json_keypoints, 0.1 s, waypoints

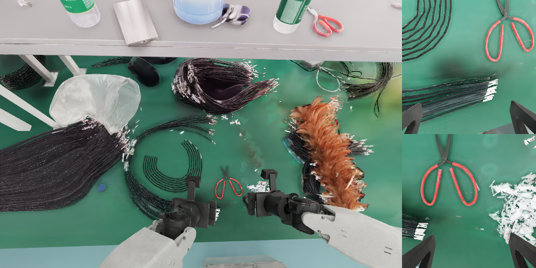R 496 78 98, 26 25 -93, 5 -97 -25, 75. L 480 277 114, 27 -27 -93, -16 -96 23, 89. Base. Camera 450 294 758, 41 -5 -91, -4 -100 4
{"right": {"points": [464.2, 48.2, 210.2, 493.6, 124.2, 110.1, 498.0, 32.4, 86.7]}, "left": {"points": [447.2, 308.9, 224.9, 470.5, 224.5, 126.4, 488.5, 329.2, 101.4]}, "base": [0.0, 0.0, 0.000]}

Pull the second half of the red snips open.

{"right": {"points": [486.6, 58.2, 195.2, 501.7, 103.9, 82.1, 509.9, 51.9, 74.7]}, "left": {"points": [445.6, 308.2, 225.2, 471.1, 223.6, 127.1, 488.7, 329.2, 102.2]}, "base": [-0.1, 0.0, -0.001]}
